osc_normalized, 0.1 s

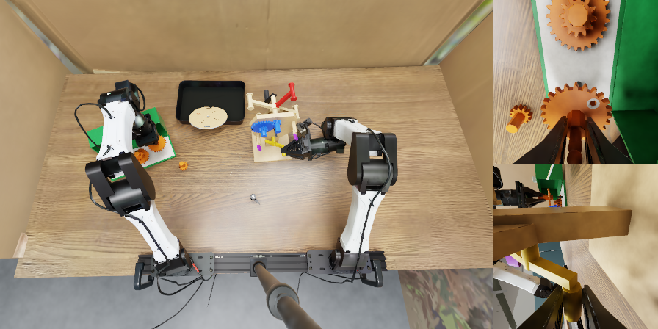R 368 -95 64, -7 97 -23, 1 -23 -97, 15. L 403 362 93, -1 -1 -100, 94 35 -1, 16. Camera 33 34 893, 33 1 -94, -1 -100 -1

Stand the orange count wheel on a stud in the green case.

[0.000, 0.000, 0.000, 0.000, 0.000, 0.000, 1.00, 0.004, 0.007, -0.016, -0.004, -0.003, 0.010, 0.97]
